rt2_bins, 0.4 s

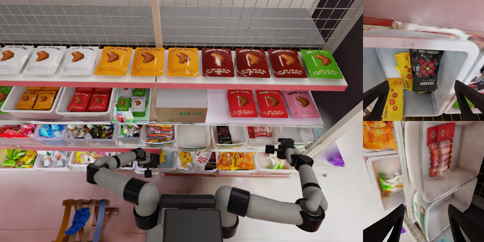R 383 -508 414, 62 0 -79, 79 0 62, 59. L 369 231 170, 21 2 -98, -9 100 0, 89. Camera -156 21 1486, 54 1 -84, 3 -100 1

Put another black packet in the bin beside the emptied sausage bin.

0 128 128 128 128 128 128 84 138 131 103 133 123 122 3
